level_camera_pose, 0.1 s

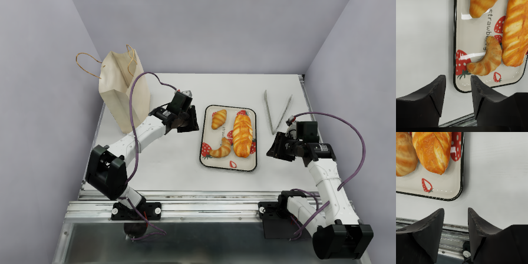R 317 821 371, -25 83 50, 94 33 -9, 32. L -11 803 481, 35 80 49, 93 -37 -6, 32. Camera 963, 1 87 50, 100 -1 0
R579705343475583550594533491032 L497701370535580549593463494032

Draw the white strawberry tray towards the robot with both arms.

R579705342473583549593535492032 L498700371536579550593463493032
